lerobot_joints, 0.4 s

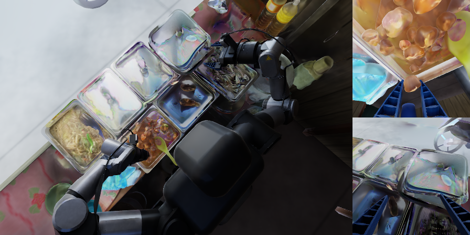R joints 16 -51 -58 -122 88 -79 67, 341 -422 289, 76 29 -58, 37 -93 1, 101. L joints 65 155 59 -124 -71 -54 -124, 233 190 108, -20 3 -98, -51 -86 8, 28. Camera 147 15 1049, 12 -12 -98, -72 -70 0
{"right_j1.pos": 15.7, "right_j2.pos": -51.1, "right_j3.pos": -57.9, "right_j4.pos": -122.1, "right_j5.pos": 88.0, "right_j6.pos": -78.7, "right_j7.pos": 66.7, "right_grip.pos": 100, "left_j1.pos": 65.3, "left_j2.pos": 154.9, "left_j3.pos": 59.3, "left_j4.pos": -123.6, "left_j5.pos": -70.7, "left_j6.pos": -54.0, "left_j7.pos": -124.0, "left_grip.pos": 28}

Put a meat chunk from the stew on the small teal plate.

{"right_j1.pos": 15.7, "right_j2.pos": -51.1, "right_j3.pos": -57.9, "right_j4.pos": -122.1, "right_j5.pos": 88.0, "right_j6.pos": -78.7, "right_j7.pos": 66.7, "right_grip.pos": 100, "left_j1.pos": 64.7, "left_j2.pos": 138.4, "left_j3.pos": 57.6, "left_j4.pos": -121.7, "left_j5.pos": -69.6, "left_j6.pos": -66.9, "left_j7.pos": -87.2, "left_grip.pos": 21}
